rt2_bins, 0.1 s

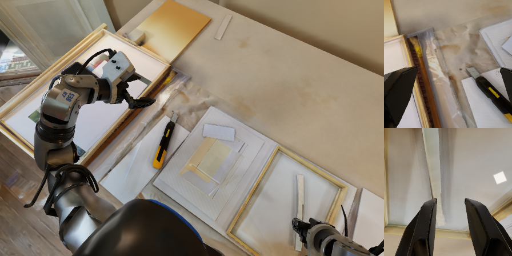R 249 -225 59, 28 13 -95, -31 95 3, 27. L 299 271 156, 74 -31 -60, -38 -92 1, 82. Camera 105 -8 606, 35 23 -91, 56 -83 0

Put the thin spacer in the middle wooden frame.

0 128 151 126 131 144 120 146 128 128 128 128 128 128 0
